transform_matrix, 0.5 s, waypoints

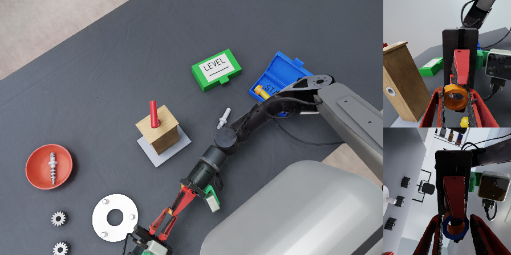R 253 94 149, -24 97 0, -31 -7 95, 24. L 250 110 149, 29 -96 4, -90 -28 -33, 24. Camera 222 61 919, 21 -17 -96, -63 -77 0
right matrix: -0.920 -0.313 -0.237 0.253 -0.225 -0.075 0.972 0.094 -0.322 0.947 -0.001 0.149; gripper: 0.024
left matrix: -0.327 -0.900 0.287 0.250 -0.061 -0.283 -0.957 0.110 0.943 -0.331 0.038 0.149; gripper: 0.024

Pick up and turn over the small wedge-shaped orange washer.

right matrix: -0.916 -0.318 -0.243 0.253 -0.231 -0.075 0.970 0.094 -0.327 0.945 -0.005 0.149; gripper: 0.038
left matrix: -0.328 -0.900 0.286 0.250 -0.061 -0.282 -0.957 0.111 0.943 -0.331 0.038 0.149; gripper: 0.011
